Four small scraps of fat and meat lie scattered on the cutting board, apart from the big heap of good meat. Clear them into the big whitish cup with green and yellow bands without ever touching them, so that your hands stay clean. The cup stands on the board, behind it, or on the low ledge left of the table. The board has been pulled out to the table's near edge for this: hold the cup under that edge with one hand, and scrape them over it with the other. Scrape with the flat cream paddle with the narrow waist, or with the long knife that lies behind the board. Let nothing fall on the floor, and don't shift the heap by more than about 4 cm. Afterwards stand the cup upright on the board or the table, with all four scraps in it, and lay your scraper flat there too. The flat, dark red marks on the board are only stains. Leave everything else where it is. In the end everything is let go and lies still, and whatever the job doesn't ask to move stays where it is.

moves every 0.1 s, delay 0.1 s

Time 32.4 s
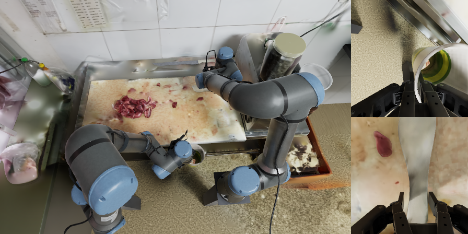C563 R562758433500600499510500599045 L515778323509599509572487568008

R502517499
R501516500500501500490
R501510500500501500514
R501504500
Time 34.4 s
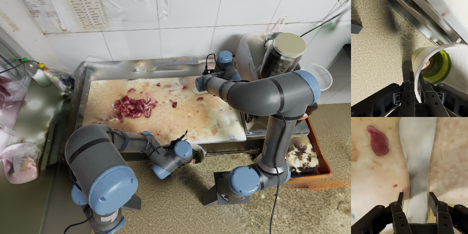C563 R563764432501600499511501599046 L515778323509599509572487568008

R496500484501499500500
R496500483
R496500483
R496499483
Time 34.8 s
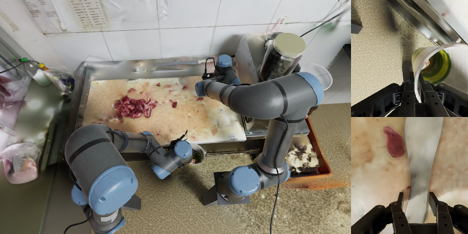C563 R561764426501600500510500600046 L515778323509599509572487568008

R497500487500499500500
R497500486
R496500486
R496500483
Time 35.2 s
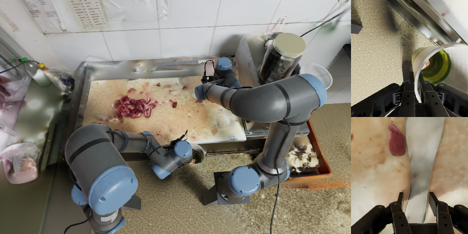C563 R560764421501600500509500600046 L515778323509599509572487568008

R496500484
R496500483500499501500
R495500483
R495500483
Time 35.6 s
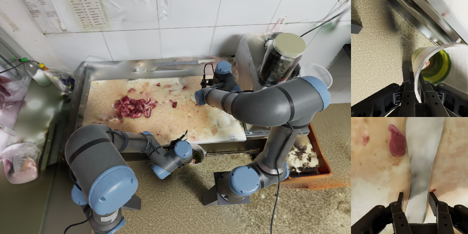C563 R559764415500600500508500600046 L515778323509599509572487568008

R496500486
R497500486
R497500485500499500500
R496500483
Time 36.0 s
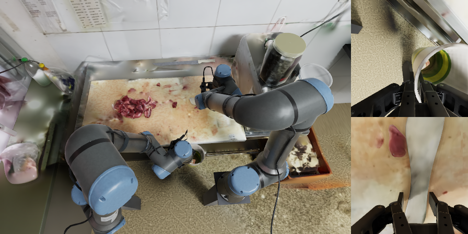C563 R557764410500600500508500600046 L515778323509599509572487568008

R496500483
R496500484
R496500483499499500500
R496500483
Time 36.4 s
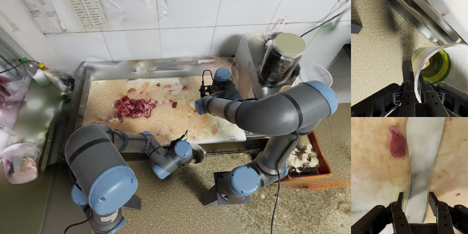C563 R556764404500600500507500600047 L515778323509599509572487568008

R497500486
R497501486
R496500486500499500500
R496500483
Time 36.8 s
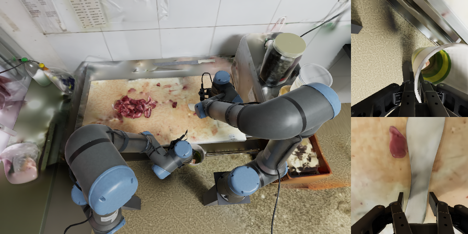C563 R555764399500600500506500600047 L515778323509599509572487568008

R496500483
R496501483
R496500483
R496500483500499500500
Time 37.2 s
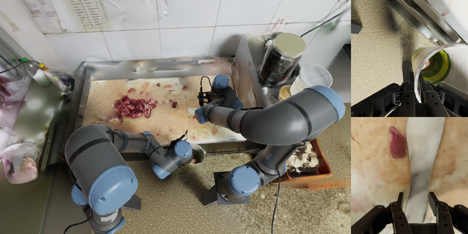C563 R553764393500600500505500600047 L515778323509599509572487568008

R497500486
R497501486
R498501485500499500500
R497500482
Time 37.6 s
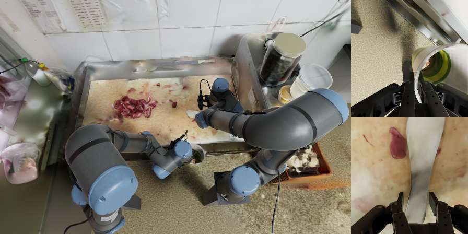C563 R552764388500600500504500600047 L515778323509599509572487568008

R497500483500498500500
R497500483
R497501483
R497500483500499500500
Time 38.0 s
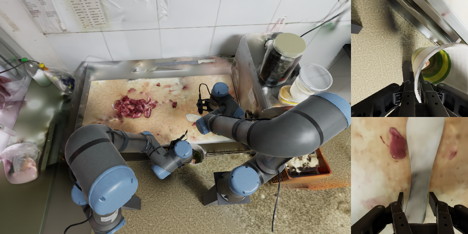C563 R551764382500600500502500600047 L515778323509599509572487568008

R497500485
R498500486500498500500
R498501487
R499501488
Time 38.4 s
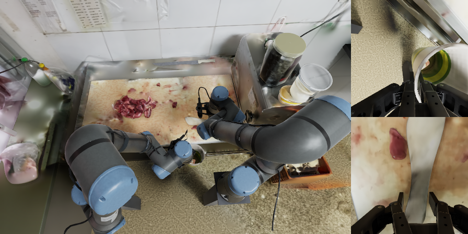C563 R550764377500600500500500600046 L515778323509599509572487568008

R499500489
R499500490500499500500
R498500491
R499501492
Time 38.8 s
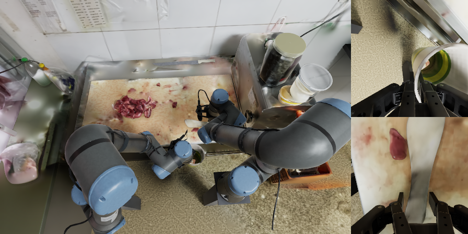C563 R550764373500600500499500600046 L515778323509599509572487568008

R499501493
R500501493
R499500493
R500500494499499499500
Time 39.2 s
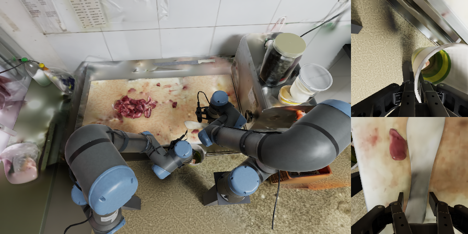C563 R549764371500600500499500600047 L515778323509599509572487568008

R500500494
R500501495
R500501495
R500501496
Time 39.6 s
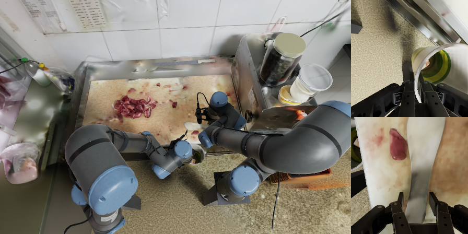C563 R549764370501600500498500600047 L515778323509599509572487568008

R500501496
R500500496
R500500496
R500500496
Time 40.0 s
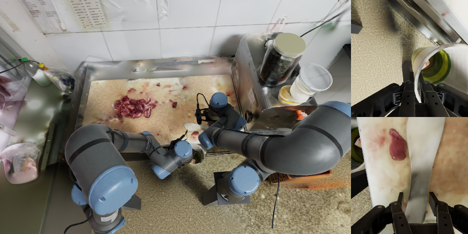C563 R549764369501600500498500600046 L515778323509599509572487568008

R500501496
R500501496500499500500
R500501496
R500501496
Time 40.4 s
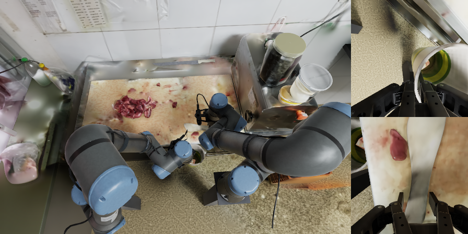C563 R548764368500600500498500600046 L515778323509599509572487568008

R500501496
R500501497
R501501498
hold
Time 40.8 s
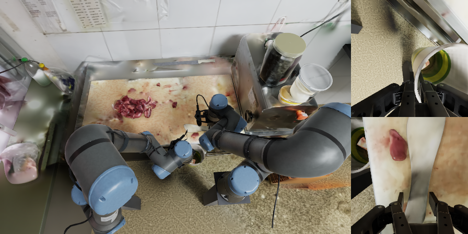C563 R549764366500600500497500600047 L515778323509599509572487568008

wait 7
R499500494
R498500488
R497500483
R497499484
R497499484
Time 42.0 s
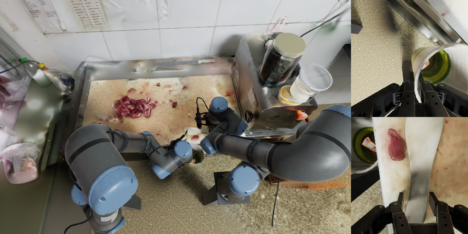C563 R548764362501600500497500600046 L515778323509599509572487568008

R498499488
R497499488
R497499488
R497500486
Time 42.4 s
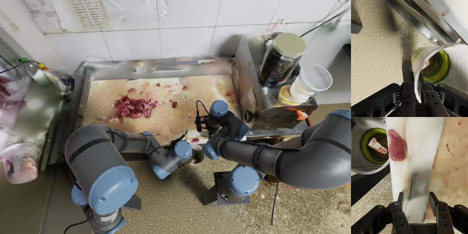C563 R548764357501600500497500600046 L515778323509599509572487568008

R497500488
R498500489
R498500490
R498500491
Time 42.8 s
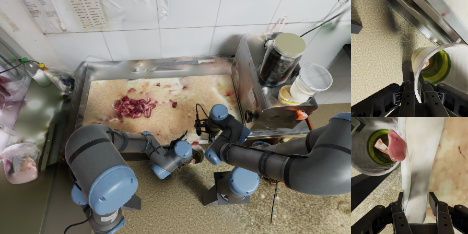C563 R547764352501600500497500600046 L515778323509599509572487568008

R498499493
R498499496
hold
hold
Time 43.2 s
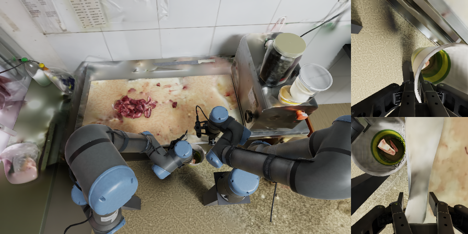C563 R547764351501600500497500600046 L515778323509599509572487568008

hold
hold
hold
R499500500500500501460
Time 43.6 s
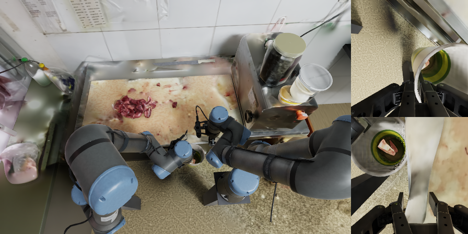C563 R547764351501600500497500600046 L515778323509599509572487568008

R500500500500500500460
R500500500500500500460
hold
hold
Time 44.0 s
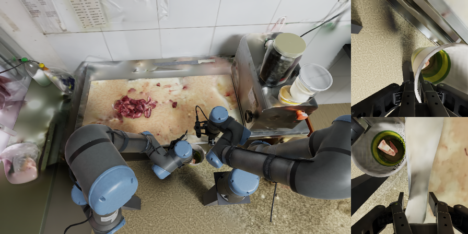C563 R547764351500600500497500600046 L515778323509599509572487568008

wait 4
R500494500
R500488500
R500483501
R499482501
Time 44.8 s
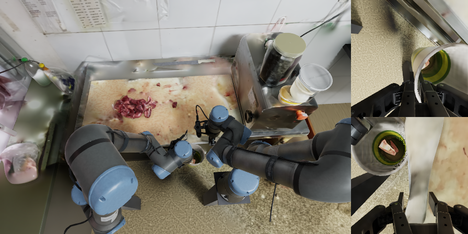C563 R547762350501600500497501600045 L515778323509599509572487568008

R499487501
R499493501
hold
hold
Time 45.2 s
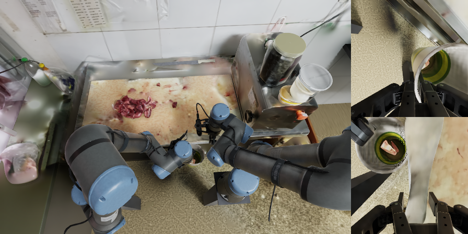C563 R547758351501600500497500600045 L515778323509599509572487568008

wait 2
R496498504
R489493513500498500490
R480486527500497500490
R471481541500495500490
R464479555500494500490
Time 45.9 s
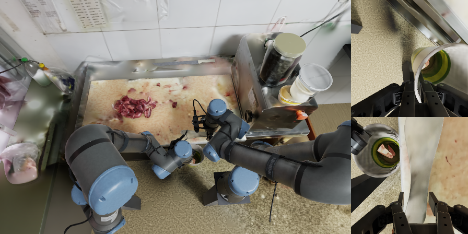C563 R542755357500600500495500600045 L515778323509599509572487568008

R458481566500493500490
R456485576500492500490
R457492582500492500490
R460499586500492500490
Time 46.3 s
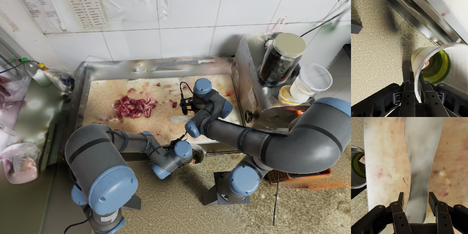C563 R525748385500600500484500599045 L515778323509599509572487568008

R465507585499492500490
R471513582499492500490
R478517574500493500490
R484519562500494499490
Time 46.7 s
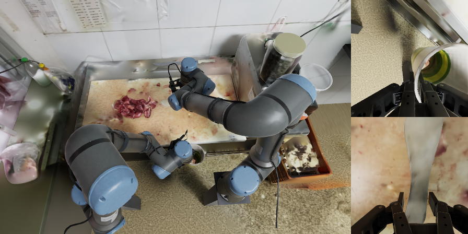C563 R514750411500600500476500597045 L515778323509599509572487568008

R489517547500496499490
R494512529
R498506512
R500502502
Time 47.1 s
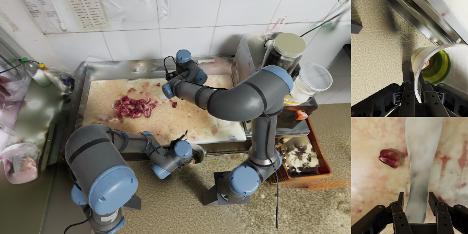C563 R510755427500600500471500596045 L515778323509599509572487568008

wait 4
R502506501 L499500500
R504512501 L498500499
R505517502 L497500499
R506517501 L497500500
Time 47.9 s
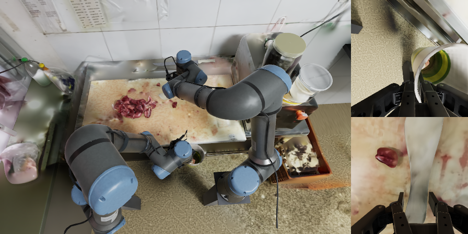C563 R510758427500600500471500596045 L514778323509599509572487568008

R506516502 L497500500
R504511501
R503507499
R503505496 L499500500
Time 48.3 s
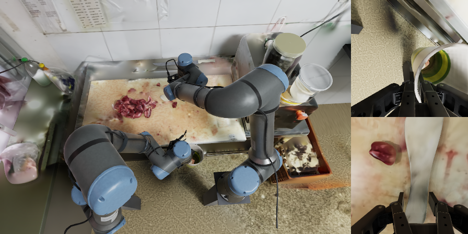C563 R512762428500600500472500596045 L513778323509599509572487568008

R504504491 L498499500
R504501487 L497500500
R503499484 L497500500
R503499484 L497500500
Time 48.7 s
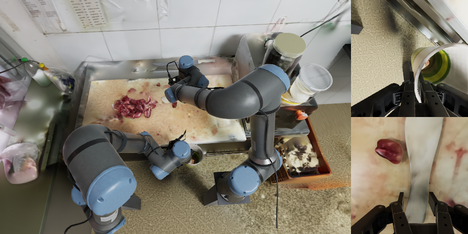C563 R513764425501600500472501596045 L513778323509599509572487568008

R503499484 L497500500
R503498484 L497500500
R502498484 L497500499
R502499485 L498500500
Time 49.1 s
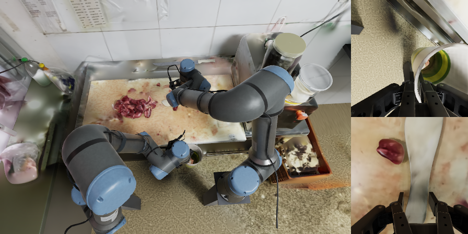C563 R515764419501600500472501596045 L512778323509599509572487568008

R503499485 L498499500
R503499485 L497500500
R503499484 L497500499
R503499484 L497500499
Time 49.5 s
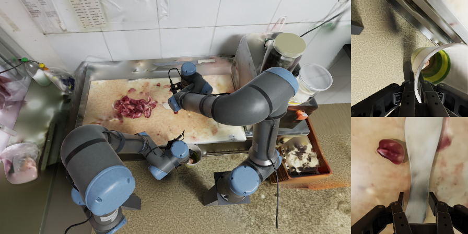C563 R516764413501600500472501596045 L511777323509599509572487568008

R503499483 L497500500
R503499484 L497500500
R503499484 L497500500
R503499485 L498500499
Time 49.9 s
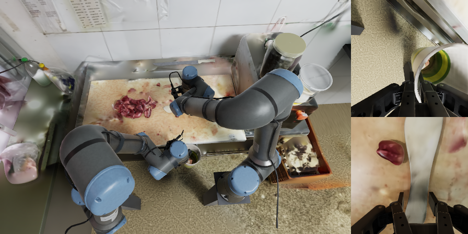C563 R517764407501600500472501596045 L510778323509599509572487568008

R503499485 L497500500
R502499485 L497500500
R503499484 L497500500
R503499484 L498500499
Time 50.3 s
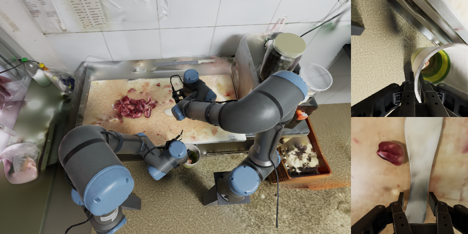C563 R519764402501600500472500596045 L509778323509599509572487568008

R503499484 L498500500
R503499484 L497499500
R503499483 L497499500
R503499485 L497500499
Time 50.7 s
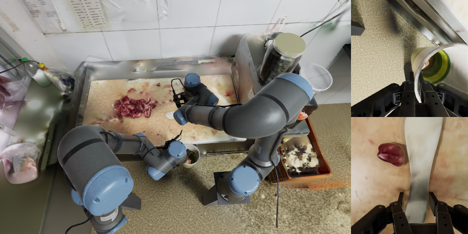C563 R520764396501600500472500596045 L508777323509599509572487568008

R502499485 L497500499
R503499485 L497500500
R503499484 L497500500
R503499484 L497500500
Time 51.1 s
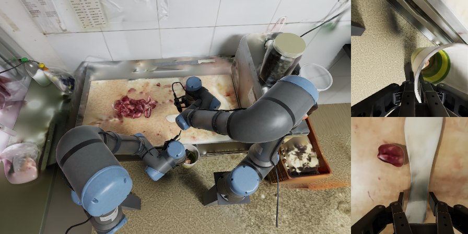C563 R522764390501600500472500596045 L507777323509599509572487568008

R503500484 L497500500
R503500483 L497500500
R503499484 L498500500
R503499485 L498500499
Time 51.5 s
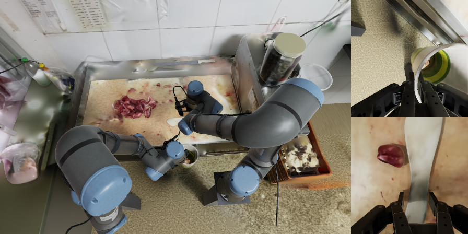C563 R523764385501600500472500596045 L506777323509599509572487568008

R503499487 L498500500
R502500487 L497500499
R502499489 L498500500
R502499490 L498500499
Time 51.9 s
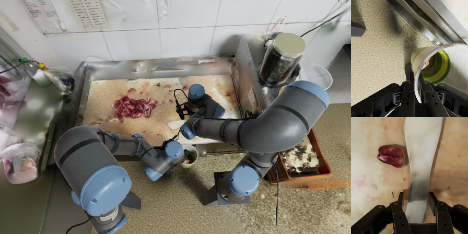C563 R524764380501600500472500596045 L505777322509599509572487568008

R502499491
R501500491 L498500500
R501500492
R501500493
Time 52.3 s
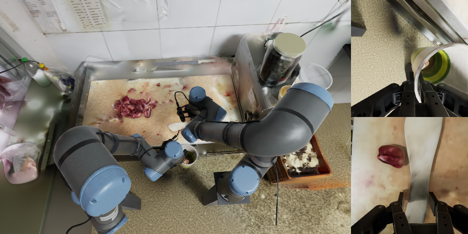C563 R525764377501600500472500596045 L504777322509599509572487568008

R501499494 L499500499
R501499495
R500499495
R501500495 L499500500
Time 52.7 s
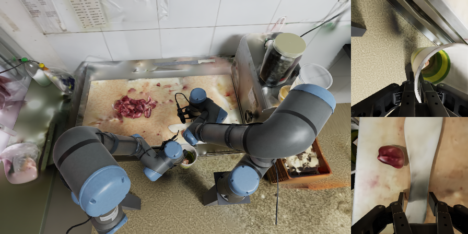C563 R525763375501600500472500596045 L504777322509599509572487568008

R500500495
R501500496
R500499497
R500499497
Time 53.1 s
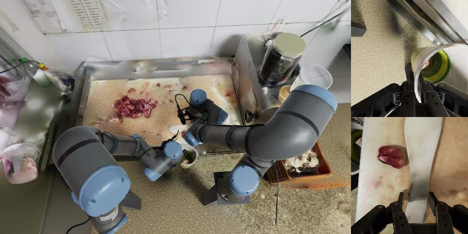C563 R526764373501600500472500596045 L504777322509599509572487568008

R500499497 L499500500
R501500497
R501500497
R500500497
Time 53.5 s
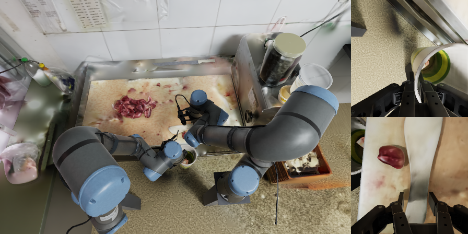C563 R526763372501600500472500596045 L504777322509599509572487568008

R500500497
R500500497 L499500500
R501500497
R500499497
